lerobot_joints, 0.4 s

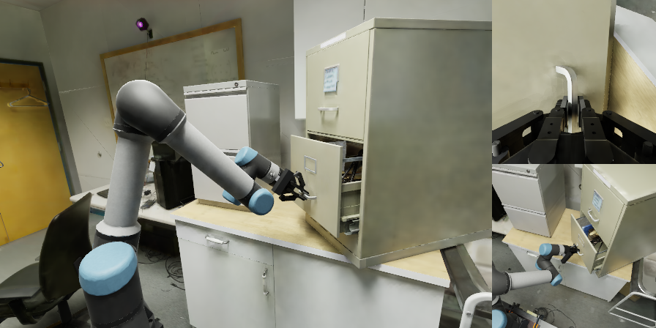R joints -212 -72 119 -188 -98 97, 608 -259 220, 58 -53 -62, -45 42 -79, 11. Camera -228 -553 563, 81 53 -23, 54 -84 -6
{"j1.pos": -211.8, "j2.pos": -72.0, "j3.pos": 118.9, "j4.pos": -188.4, "j5.pos": -98.0, "j6.pos": 97.1, "grip.pos": 13}

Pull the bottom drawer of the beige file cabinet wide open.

{"j1.pos": -210.8, "j2.pos": -76.0, "j3.pos": 124.3, "j4.pos": -189.8, "j5.pos": -98.8, "j6.pos": 97.7, "grip.pos": 0}
